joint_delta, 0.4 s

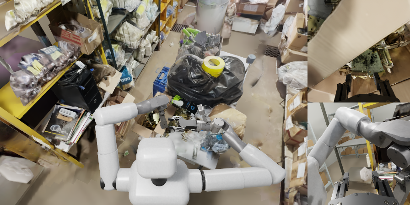R joints 97 86 -100 -126 101 0 51, 275 -62 345, -2 99 15, 99 4 -17, 48. L joints -130 5 128 -87 -26 0 -66, 469 21 124, 29 11 -95, -39 92 -2, 48. Camera -159 11 1185, 56 2 -83, 1 -100 -1

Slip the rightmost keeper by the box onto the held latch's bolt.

L479506487513486482474501
